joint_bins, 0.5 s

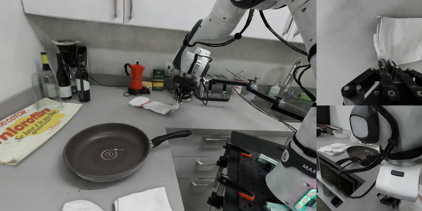R joints -31 39 -14 -110 43 156 19, 483 -461 82, 28 -5 -96, 95 -13 28, 9. Camera 270 465 463, 32 -85 -41, -92 -39 9

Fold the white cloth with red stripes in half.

154 93 96 117 80 94 166 1
